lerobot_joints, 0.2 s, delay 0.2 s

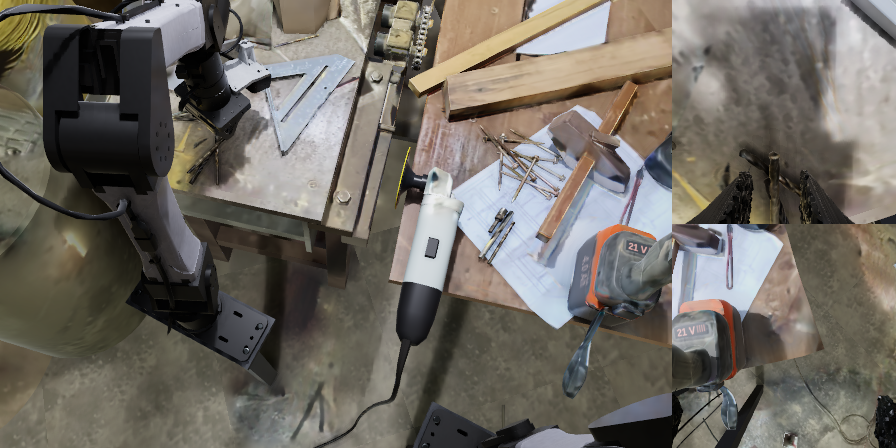R joints -41 90 110 -89 -17 -37, 273 -394 302, 44 2 -90, -1 -100 -2, 94. L joints 24 101 63 -53 0 38, 270 350 33, -1 -1 -100, -25 -97 1, 26. Camera -70 -31 801, 33 17 -93, 46 -89 0
{"right_j1.pos": -40.9, "right_j2.pos": 90.4, "right_j3.pos": 110.0, "right_j4.pos": -89.5, "right_j5.pos": -17.4, "right_j6.pos": -37.2, "right_grip.pos": 100, "left_j1.pos": 24.0, "left_j2.pos": 100.9, "left_j3.pos": 63.0, "left_j4.pos": -52.9, "left_j5.pos": -0.2, "left_j6.pos": 38.1, "left_grip.pos": 28}

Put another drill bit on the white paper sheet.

{"right_j1.pos": -40.9, "right_j2.pos": 90.4, "right_j3.pos": 110.0, "right_j4.pos": -89.5, "right_j5.pos": -17.4, "right_j6.pos": -37.2, "right_grip.pos": 100, "left_j1.pos": 23.9, "left_j2.pos": 102.4, "left_j3.pos": 60.7, "left_j4.pos": -48.2, "left_j5.pos": -0.5, "left_j6.pos": 37.9, "left_grip.pos": 29}
